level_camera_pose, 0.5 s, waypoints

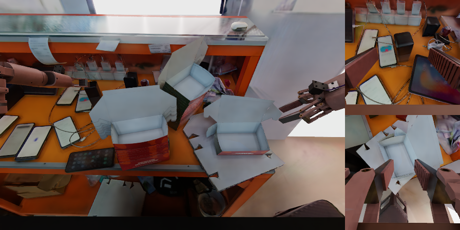R 336 352 344, -43 86 28, 38 -11 92, 36. L -382 392 549, 0 66 75, 100 -1 1, 81. Base. Head 0 46. Camera 576, 0 72 70, 100 0 0
R584588336457586528538489592036 L404598387500566575600499501081 B500500500 E500500

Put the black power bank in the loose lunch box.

R582599331455586524523485596036 L409605392491567574599499513081
